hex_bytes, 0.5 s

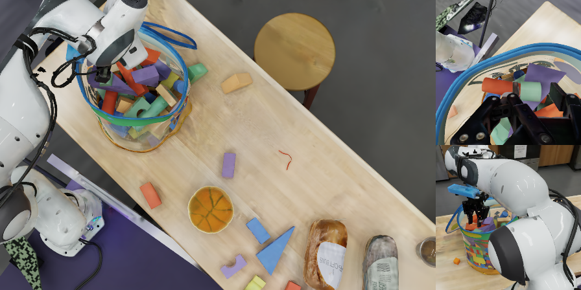R -332 1159 402, -44 88 -17, -2 18 98, 49. Camera 1436, -1 99 17, 100 1 0

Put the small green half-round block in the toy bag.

91D78F59C7F77FC808721
